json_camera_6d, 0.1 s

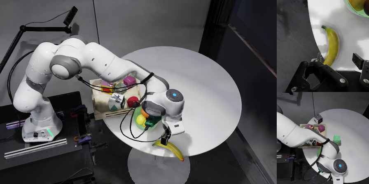R 152 235 1277, 1 65 76, 48 -67 56, 76. Camera 1222, 0 -65 -76
{"arm": {"position": [0.152, 0.235, 1.277], "rotation": [-0.875, -0.366, 0.317, 0.484, -0.669, 0.564], "gripper": 0.076}}

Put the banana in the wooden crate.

{"arm": {"position": [0.154, 0.237, 1.277], "rotation": [-0.875, -0.368, 0.314, 0.484, -0.665, 0.569], "gripper": 0.076}}
